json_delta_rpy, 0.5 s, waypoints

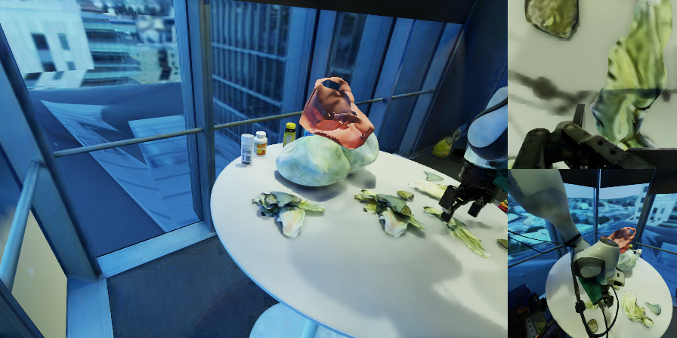R 452 -207 31, -3 -1 -100, 31 95 -2, 88. Camera 312 557 444, 73 -48 -48, -53 -85 5

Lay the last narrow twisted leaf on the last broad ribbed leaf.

{"arm": {"position": {"x": 0.8, "y": 1.2, "z": -29.9}, "rotation": {"roll": 0.7, "pitch": -1.9, "yaw": 0.5}}}
